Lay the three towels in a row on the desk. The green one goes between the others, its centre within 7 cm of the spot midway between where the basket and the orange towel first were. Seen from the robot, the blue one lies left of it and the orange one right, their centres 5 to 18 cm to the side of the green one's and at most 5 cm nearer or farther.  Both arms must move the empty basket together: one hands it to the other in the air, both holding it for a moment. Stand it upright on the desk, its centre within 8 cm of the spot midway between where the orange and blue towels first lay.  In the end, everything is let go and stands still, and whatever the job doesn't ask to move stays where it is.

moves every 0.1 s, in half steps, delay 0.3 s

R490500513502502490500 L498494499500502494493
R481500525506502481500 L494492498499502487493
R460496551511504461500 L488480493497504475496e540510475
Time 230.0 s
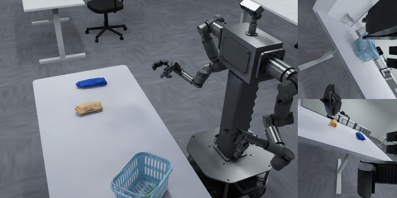C535 R519791750414537464527472408124e611789768 L600786551447582477424443471129e670787612 E500537

R440494573515508441500e470498483 L482468491497506464494e554516448
R436490577514508441500e446494467 L483466489495506459495
R437490574513508443500 L483464489493506458494
R435490575515510443500 L482462486493506460496e521502366
R435490573515508443500 L482464486492506462495e515486348
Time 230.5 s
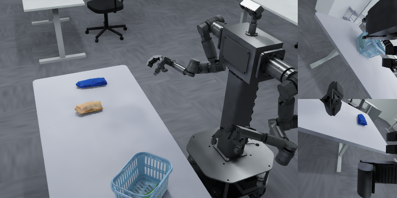C535 R507790764437573474510474404124e602788765 L596779551469593479410465476108e676789600 E500537

R435490575513508443495 L483464484492508462494
R434492577515510441495 L483462484492508462495
R433492578515510441500 L481460483492506462494
R434490581514510439500 L480460485493506460494
R453492561511508457500 L481458483493508460495
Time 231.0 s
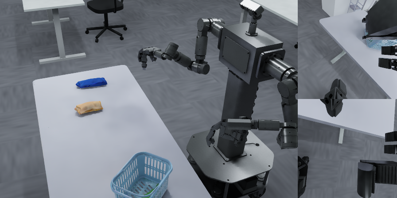C535 R492789782481598488493486401118e576780759 L592770548500597477402496482096e675785568 E500537

R471494540508506475500 L480456485494508461494
R488498519503502486500 L485468489495506474500
R497500507 L491480490495502485500
R500502504 L496492494499500493500
R502502505 L497496497
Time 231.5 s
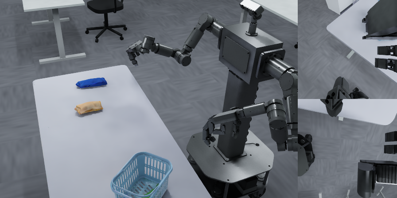C535 R480787797521598498484501401118e551762762 L587759546532590472405531489081e658762539 E500537

R502502505
R500502504
hold
hold
hold
hold
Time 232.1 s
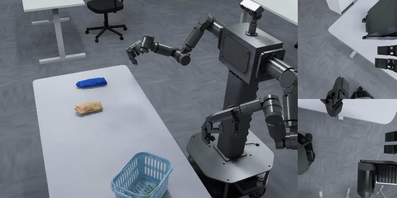C535 R480787798522598498483501401118e550761762 L587758545537588471407536490081e654757537 E500537

hold
B505500499
B510501498
B515501498
B518502499
B519502499
B519502499
B519503499
B519503499
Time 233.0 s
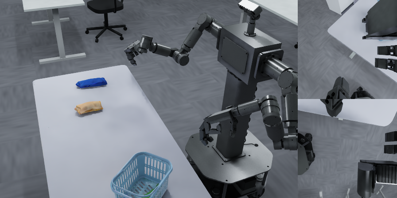C535 R476787797522598498483502401118e547761761 L583758544537588471407536490081e651757535 E500537

B519503498
B519503499
B519503499
B519503498
B519503498
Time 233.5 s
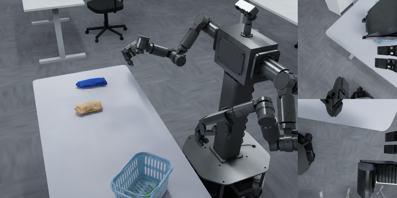C535 R472787795522598498483502401118e542761759 L578758541537588471407536490081e646757533 E500537

B520503499
B520503499
B520503499
B519503499
B519503498
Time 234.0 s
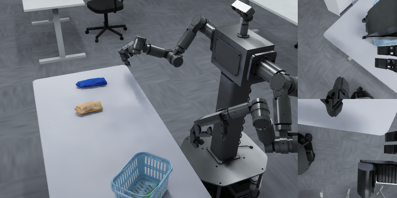C535 R466787792522598498483502401118e537761756 L572758539537588471407536490081e640757530 E500537

B519503498
B519503498
B519503499
B519503499
B519503499
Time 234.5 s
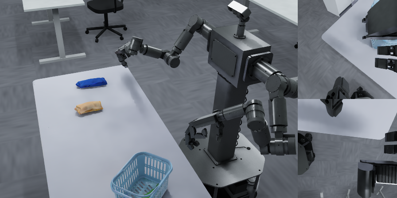C535 R462787790522598498483502402118e532761754 L566758536537588470407536491081e634757527 E500537

B519503498
B519503498
B519503498
B519503499
B520503499
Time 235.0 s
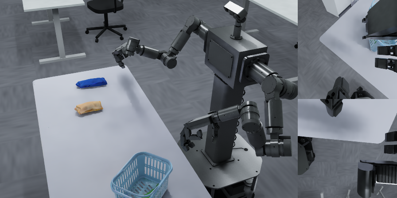C535 R457787788522598498482502402118e527761751 L560758534537588470407536491081e629757525 E500537

B520503499
B520503499
B519503499
B519503498
B519503498
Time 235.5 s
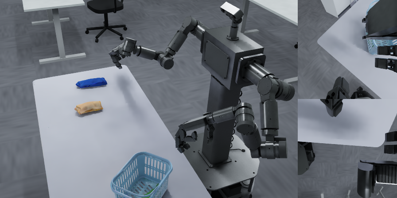C535 R451787786522598498482502402118e522761749 L555758531537588470407536491081e623757522 E500537

B519503498
B519503499
B519503499
B519503499
B519503498
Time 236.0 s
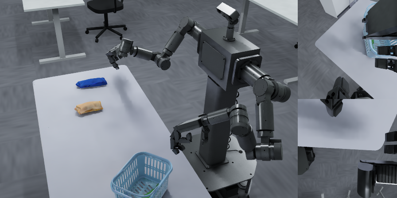C535 R446787784522598497482502402118e516761747 L549758529537588470407536492081e617757519 E500537

B519503498
B519503499
B519503499
B519503499
B519503498
